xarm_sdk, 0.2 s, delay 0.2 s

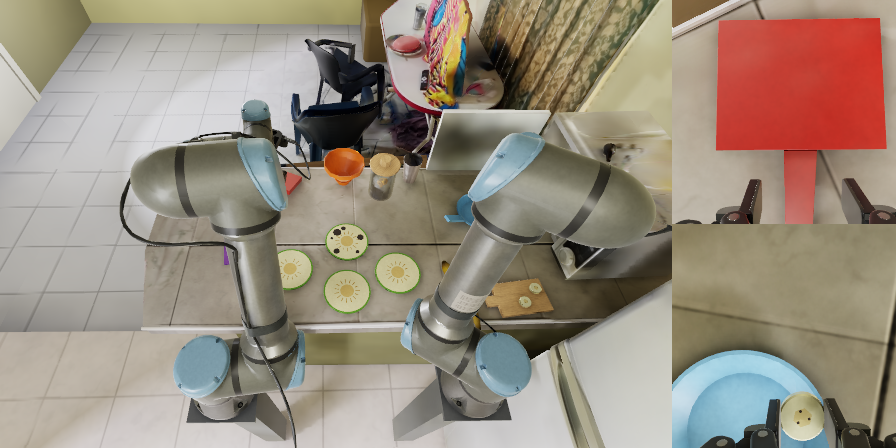R 500 -493 63, 3 -17 -98, -98 -19 0, 32. L 610 250 61, 1 0 -100, -40 -92 0, 56. Camera -191 47 997, 57 -2 -82, -1 -100 1
right.set_servo_cartesian([500.4, -493.2, 62.8, 180.0, -10.0, -78.8])
right.set_gripper_position(310)
left.set_servo_cartesian([609.9, 250.4, 60.8, -179.9, -0.4, -23.3])
left.set_gripper_position(541)

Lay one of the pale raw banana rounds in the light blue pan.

right.set_servo_cartesian([549.9, -479.4, 48.7, 180.0, -10.1, -74.7])
right.set_gripper_position(307)
left.set_gripper_position(546)
